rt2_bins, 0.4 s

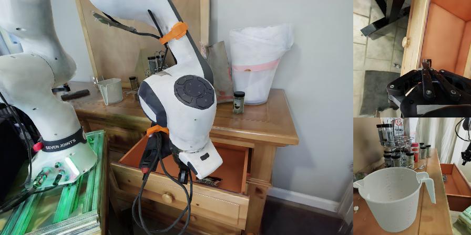R 341 -203 -54, 5 41 -91, 50 78 38, 0. Camera 216 -591 348, 26 85 -45, 94 -33 -9

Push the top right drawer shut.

0 83 126 71 159 116 170 255
